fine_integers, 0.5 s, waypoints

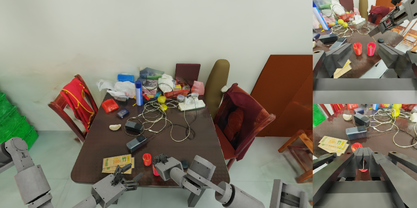R 488 -5 145, 64 31 -71, 43 -90 -1, 1. L 414 104 172, 68 -57 -45, -64 -77 0, 60. Base. Camera 105 -1 900, 73 0 -68, -1 -100 0
48832,-536,14543,-26889,-5998,-11067,141,41439,10356,17191,22654,-8239,13859,5994,0,0,0

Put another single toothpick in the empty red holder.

48395,246,13235,-26106,-5844,-12210,137,41483,10322,17262,22734,-8128,13951,6164,0,-1,-5
